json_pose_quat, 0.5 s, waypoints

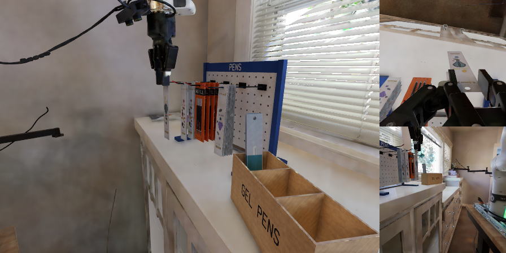R 512 23 238, -2 0 -100, 18 98 -1, 33. Camera 163 -463 272, 66 70 -27, 73 -68 0
{"arm": {"position": [0.512, 0.023, 0.238], "rotation": [0.010, -0.092, -0.996, 0.002], "gripper": 0.033}}

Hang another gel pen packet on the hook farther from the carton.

{"arm": {"position": [0.525, 0.020, 0.236], "rotation": [0.001, -0.107, -0.994, 0.001], "gripper": 0.019}}
